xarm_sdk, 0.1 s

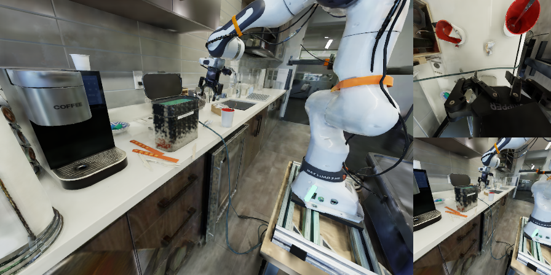R 593 -139 198, 22 1 -97, -97 -1 -22, 80. Camera 90 635 354, 49 -77 -40, -83 -55 5
arm.set_servo_cartesian([593.0, -139.0, 197.6, -167.1, 0.1, -89.1])
arm.set_gripper_position(774)

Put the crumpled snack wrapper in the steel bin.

arm.set_servo_cartesian([607.5, -156.4, 163.4, -171.7, 0.6, -87.7])
